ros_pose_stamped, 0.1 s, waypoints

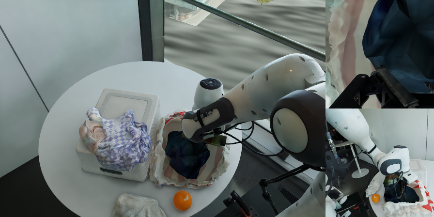R 461 -74 106, -1 1 -100, 73 68 0, 56. Camera 60 336 969, 56 -33 -76, -51 -86 0
pose: {position: {x: 0.4615, y: -0.0736, z: 0.1055}, orientation: {x: -0.400, y: -0.916, z: -0.005, w: 0.007}}
gripper: {position: 0.0562}

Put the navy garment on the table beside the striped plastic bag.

pose: {position: {x: 0.4634, y: -0.0757, z: 0.0935}, orientation: {x: -0.404, y: -0.915, z: 0.002, w: 0.000}}
gripper: {position: 0.0229}
